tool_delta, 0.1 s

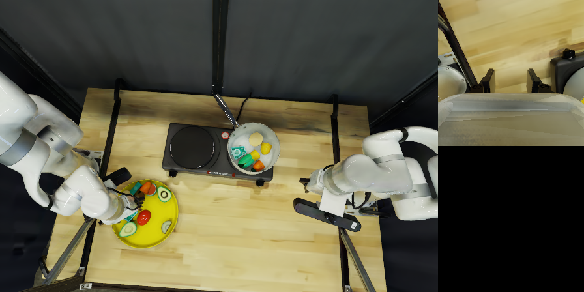R 316 882 137, 0 100 0, -94 0 33, 46. L -316 1036 81, 1 100 -1, -86 0 -52, 79. Camera 1084, 1 95 31, 100 -1 0

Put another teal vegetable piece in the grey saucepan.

R500500500500500500501 L498500516500499500499
